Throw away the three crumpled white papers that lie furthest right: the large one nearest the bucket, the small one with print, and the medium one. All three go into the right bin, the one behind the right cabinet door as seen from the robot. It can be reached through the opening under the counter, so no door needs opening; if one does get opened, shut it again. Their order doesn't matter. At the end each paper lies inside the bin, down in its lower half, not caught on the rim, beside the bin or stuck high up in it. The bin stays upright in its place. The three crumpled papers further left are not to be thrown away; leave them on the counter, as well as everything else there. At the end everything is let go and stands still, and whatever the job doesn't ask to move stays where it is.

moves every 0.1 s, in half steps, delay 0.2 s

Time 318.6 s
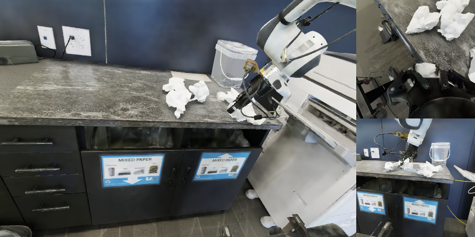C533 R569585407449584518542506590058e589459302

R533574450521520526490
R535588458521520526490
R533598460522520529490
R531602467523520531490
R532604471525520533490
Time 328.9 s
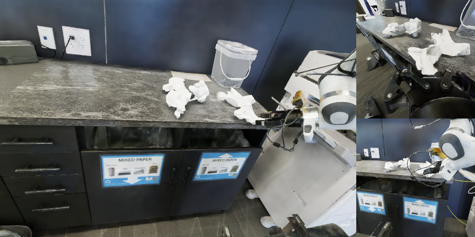C533 R607596421429548551560502580084e611475318

R509518520500508494500
R507518519501506496500
R504518515501504496460
R502516510499502496460
R503510505501500498460
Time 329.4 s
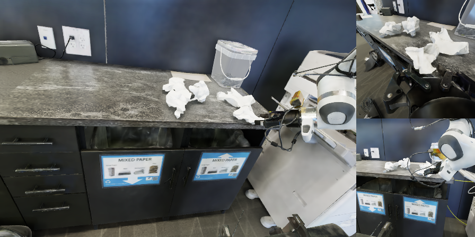C533 R608597423431549553562501578082e611476319

R502504501501500498460
R504500499502500500460
R503502497500500500460
R503502497500500500460
R501500498500498500460
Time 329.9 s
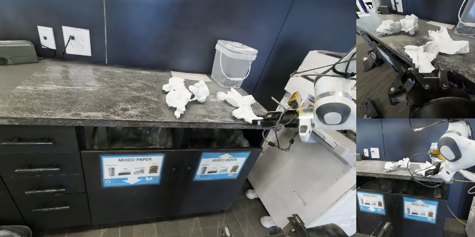C533 R608599424432550554563501578058e610477320

R501500498500498500460
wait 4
R499486496
R501472496
R500448492
R498424486
R494428485
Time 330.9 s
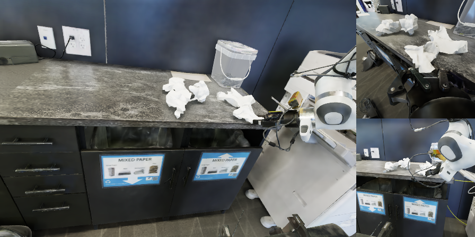C533 R609598424433551554563500578058e610477320

R491440482
R486458479
R485474475495500505490
R483480475495500505490
R484480477495500505490
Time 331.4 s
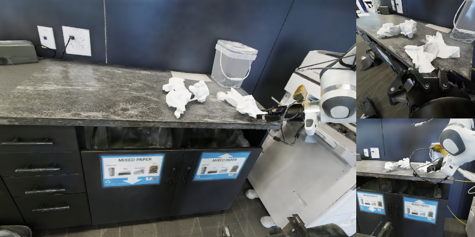C533 R611592425433550555562498578058e609474317

R487478481
R493480487
R496486493
R500494498
hold
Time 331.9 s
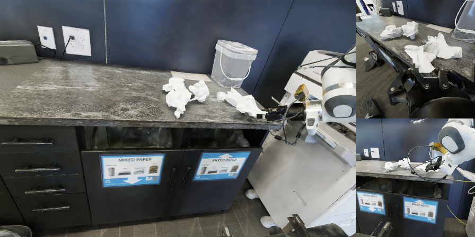C533 R609589422432550554562501578058e609472316

R500506502
R501506504
R501506504
R501506506
R501506506
R501506506
R501506506
R501504506
R501504506
R501502506
R501500506
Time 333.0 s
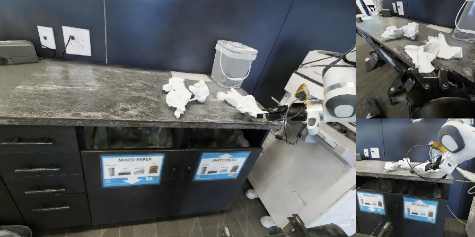C533 R609589422432550553562501578058e609471315

R501500506
R501498504
hold
hold
hold
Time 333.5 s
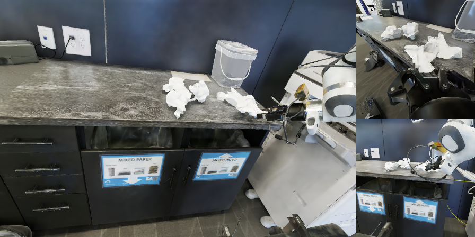C533 R609589423432550553562501578058e609471315

hold
R501502471
R500504442502502501490
R498506414505502503490
R495504394505504505490
R494496390507506504490
R492498388507508504490
R489504391507510502490
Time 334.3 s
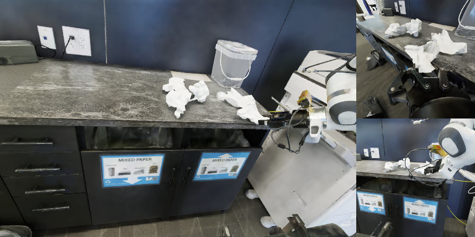C533 R609594412431549553562501579058e610470313

R488510396505510503490
R484528407504510501490
R483542420502512501490
R484552430502512500490
R483566449500512500490
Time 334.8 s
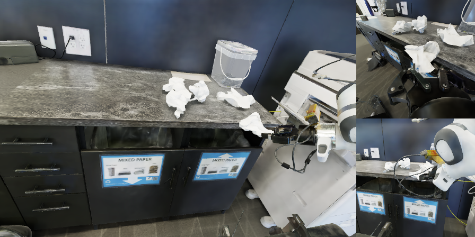C533 R607600396432547557565501576058e612467310

R482580463500512498490
R481592476500512498490
R479600491500512498490
R478602502500512498490
R481596513500510498490
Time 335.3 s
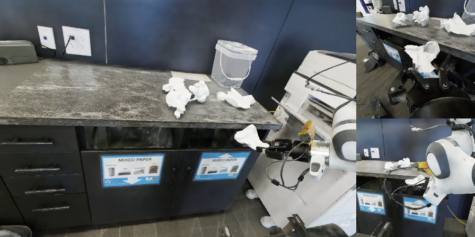C533 R604613389436547561569502572058e613472315

R480588534502510500490
R478582551502512500490
R478574559504512501490
R475562570506512500490
R474552577509512502490
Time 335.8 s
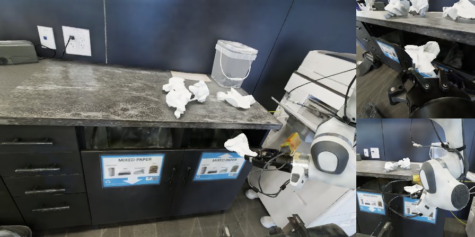C533 R599627395439545565574502567058e614483324

R473544581509512502490
R472536584511512503490
R469530588514512505490
R469528587514514505490
R469526588516514506490
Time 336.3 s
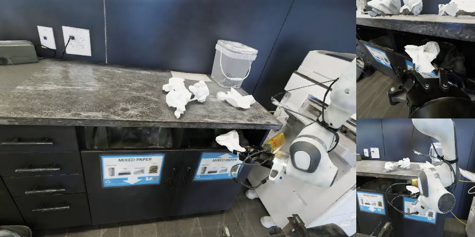C533 R593632410442537573578501562057e613494330

R469524588518516506490
R470522584520514505490
R470522584520514505490
R470520586522514505490
R477520564515512502490
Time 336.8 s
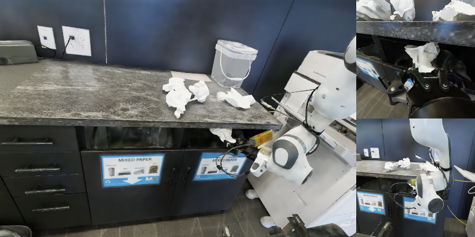C533 R587633427447524581584499555057e613504334

R478520557513512503490
R479520555513510503490
R483518539510508499490
R488520524506506499490
R492520508501504496528
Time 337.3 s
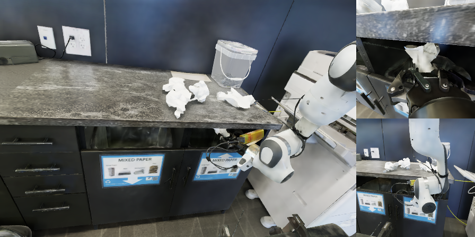C533 R583633439452512587587497549057e612513337

R494516500499502496528
R495514497497502497528
R493512496497502497520
R493512496497500497511
R495512495
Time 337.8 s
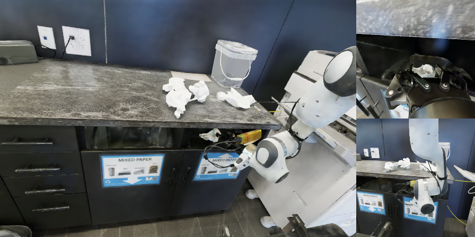C533 R583634441453510588588496548082e612516337

R499510494
R503506497
R504502499
hold
hold
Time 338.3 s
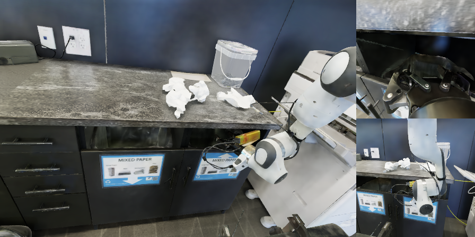C533 R582635440453511587588495548084e611516338

hold
hold
R508492475493498498500
R518484448489498497500
R528470423486496495500
R531458403484494496500
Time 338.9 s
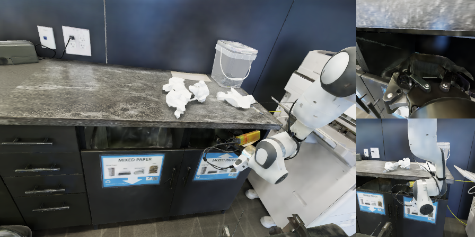C533 R583636439453514587588495548084e611514337

R531448395483492496500
R532440393481490497500
R530434391481490497500
R530430391481490497500
R518440411483492498500
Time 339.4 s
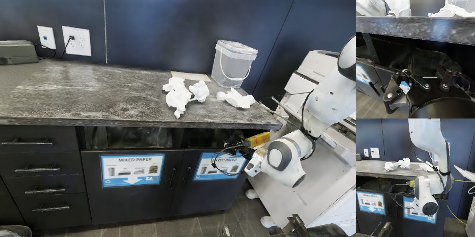C533 R590632425452524584586496551084e612502334

R522420408481490497500
R525402403476488494500
R528370416471484491500
R533342434470480487500
R519368454479484489500
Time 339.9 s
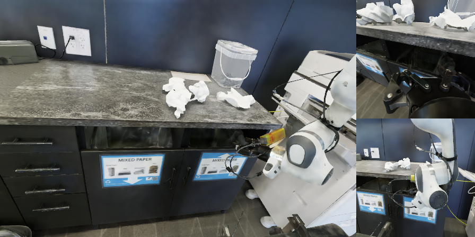C533 R596622412449537578583497556084e612485325

R511370485478482487500
R500382508476480486500
R495396547471474483500
R497400585472472480500
R497424602477476481500
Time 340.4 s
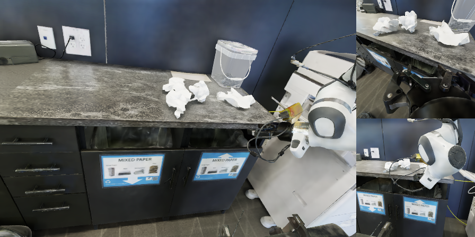C533 R601598412445553565575498566084e607468312

R497452602479480483500
R500478595481482484500
R503500569485486489500
R506510573485486489500
R507512577485484489500
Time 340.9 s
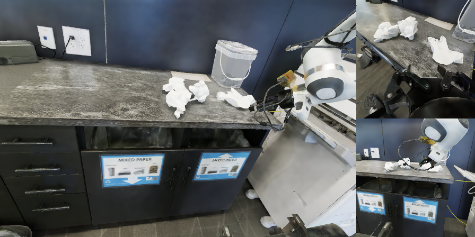C533 R599583430444565552566497575084e603467312

R504506588484482487500
R500504572485486491500
R497506575486484493500
R499508575484482494500
R501510576483482492500
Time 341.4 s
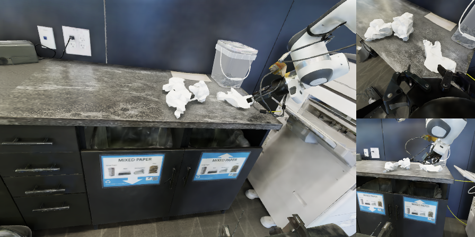C533 R600581444447572545561495579084e601474319

R502512574483484492500
R502518564486486493500
R503520551486486495500
R506522540486488495500
R508522525487490497500
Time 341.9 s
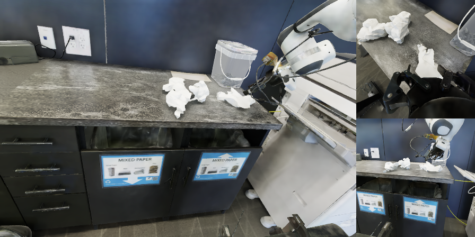C533 R599579457449577538555495584084e600483326

R509520518487490497500
R507520513487492499500
R507518511487492497500
R507518511489492497500
R508520508489492497500
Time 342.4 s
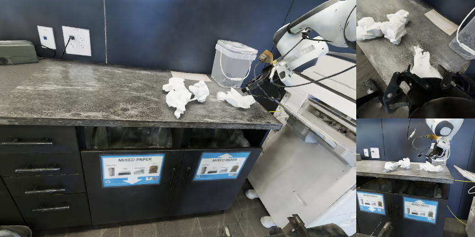C533 R599579463449579535552496585084e601490331

R507520504487494499500
R510522498487494499500
R511522493487494499500
R512520489489496499500
R511518485490496501500
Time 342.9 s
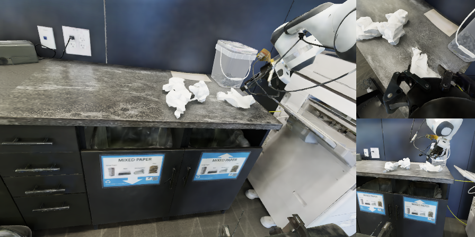C533 R598579466450580534550495586084e601494333

R510518483490496501500
R510518483490496501500
R509516485490496501500
R508512492494498501500
R505506497
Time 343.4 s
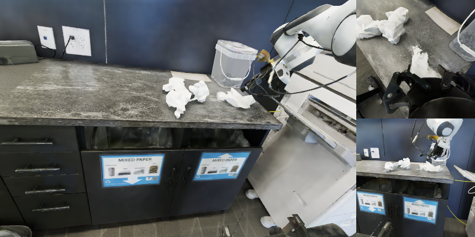C533 R599581465450581530549498587084e601496333

hold
hold
R496496499
R496496499
R496498499
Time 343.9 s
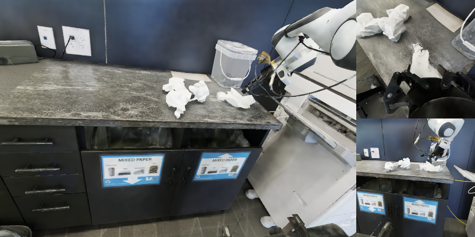C533 R600582465449581529549499587084e602497334

R496498499
hold
hold
hold
hold
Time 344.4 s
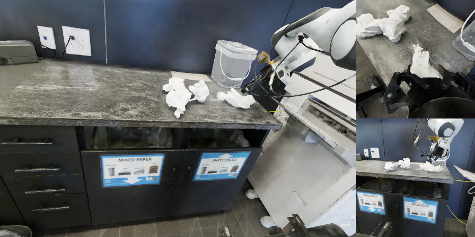C533 R600582465449581529549500587084e602498334

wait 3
R487518505
R474538513500500500500
R466558519
R462576528500500498500
R464578536
R467574540
R476554535
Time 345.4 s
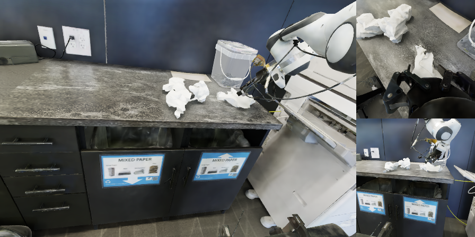C533 R594589465447580527548502588084e601501335

R482544534
R483538531
R488530526
R491526523
R495520520
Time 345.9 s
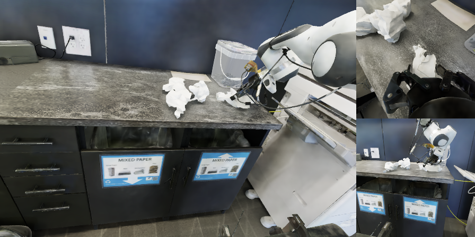C533 R590596468447581527548502588084e601508338

R496514517
R498512517
R498512515
R497512513
R498510509501500496460
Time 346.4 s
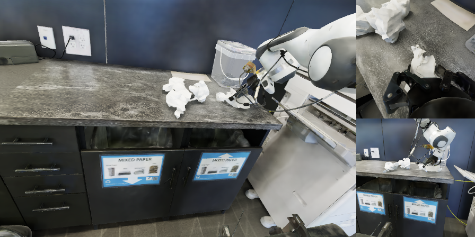C533 R590597469448581528548501588084e600511338

R501506506500500498460
R505502503500500498460
R506502499500500498460
R503502495498498500460
R503502495498498500460
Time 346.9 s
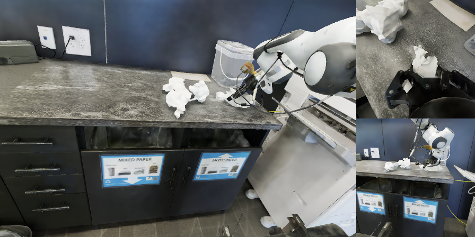C533 R589598471449581529548500587070e600513339

R501502496498498500460
R500502494
R500502494
R500502494
R500502494
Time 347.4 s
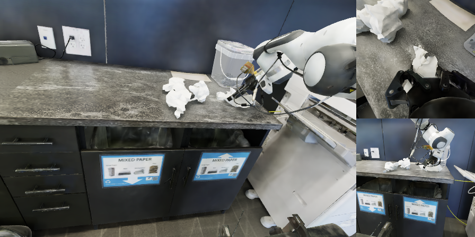C533 R589598471449581529548499588070e600513339

R500480494
R500460494
R501460496
R497462497
R495468497
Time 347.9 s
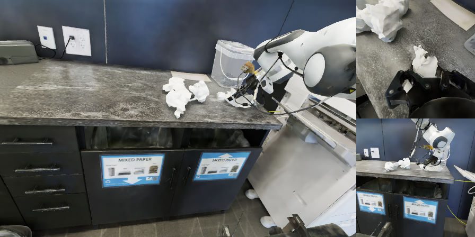C533 R590597471449582527548500588070e600513339

R495474495
R495476495
R495478495
R495480495
R495486495
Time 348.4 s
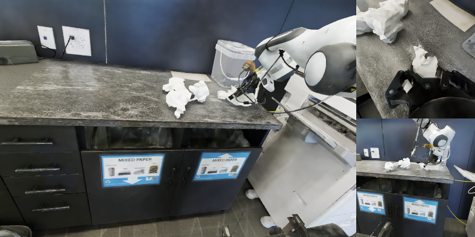C533 R590595471449582528548500588070e600512339

R496492493
R496500493
R497502495
R498502499
hold
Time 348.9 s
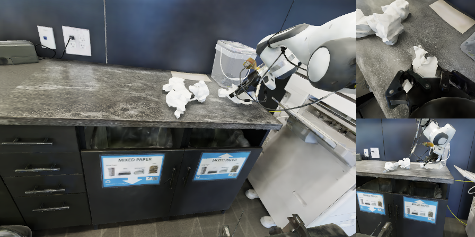C533 R590592470449581527548501588070e600510338

hold
R501500504
R501500504
R501500504
R503502503
R503502503
R503502503
R503502503
R503502503
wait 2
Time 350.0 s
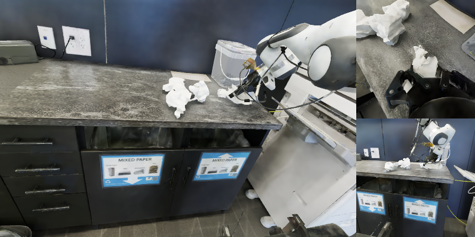C533 R589592470449581527548501588070e600509338

hold
hold
R497500503500508500490
R494500501500516500490
R490500501500524500490
R485498498499532502490
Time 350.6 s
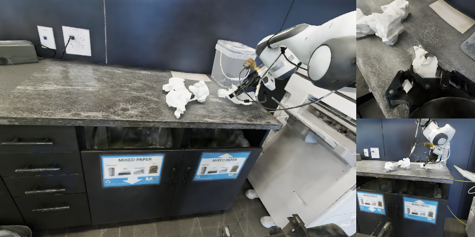C533 R590593471450581529549499587070e599508338

R480492495497538505490
R480490493497542505490
R481490490497546505490
R482492488497550505490
R484492487497552505490
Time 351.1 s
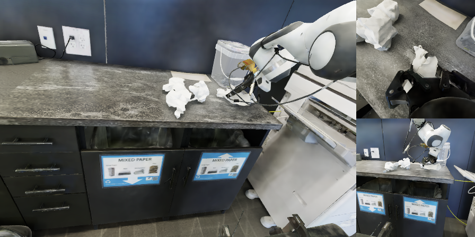C533 R587594472457581540565498576070e594503336

R488492486497554503490
R491492488497554503490
R491492490497554505490
R492490492497554505490
R494492493497554505490
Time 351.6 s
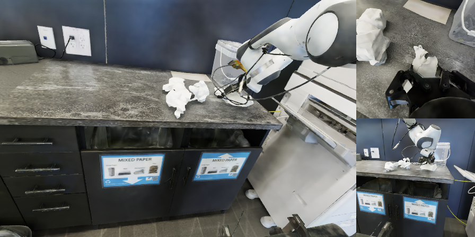C533 R584594472470581551584497553070e586497334

R495490495499552504490
R493490496499550504490
R493490498501548504490
R496490499501544504490
R499492502501540504490
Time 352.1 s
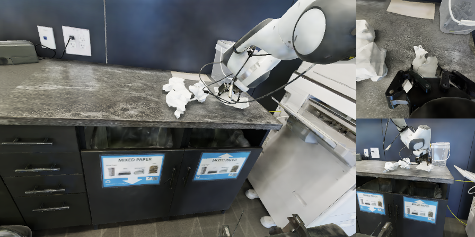C533 R581594471485581556596498527070e577496332

R499496504500536502490
R504508507500526500490
R505520511502516500490
R505524513502510500490
R508522515502508500490
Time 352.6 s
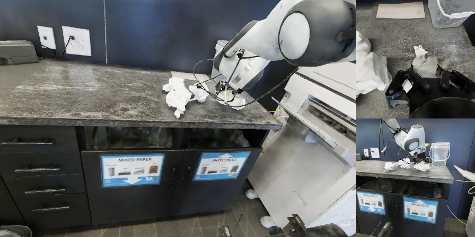C533 R580595469494581558599500510070e570496330

R504510515502506501490
R503502518504506501490
R501498518503506503515
R501500518503506503515
R499500519503504503515
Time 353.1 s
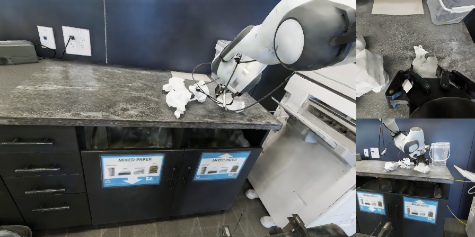C533 R581598469496582558600499509070e569498331

R499498519503504503509
R499496519
R500496516
R502498514
R502500508
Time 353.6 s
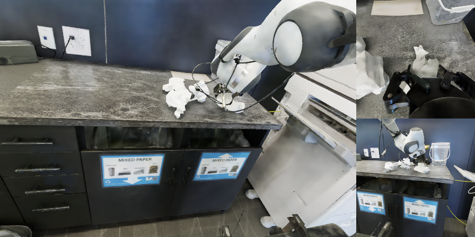C533 R580598470496581558600500508085e569499331

hold
hold
hold
R498482486
R499466473
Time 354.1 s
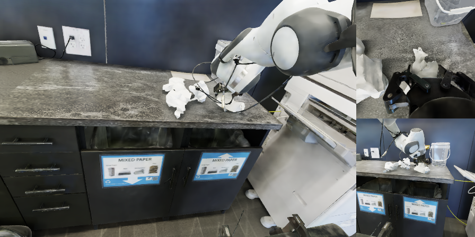C533 R581598471496581559600500507085e569499331

R501444456
R501426438
R499412424
R497406416
R501432417500490498500
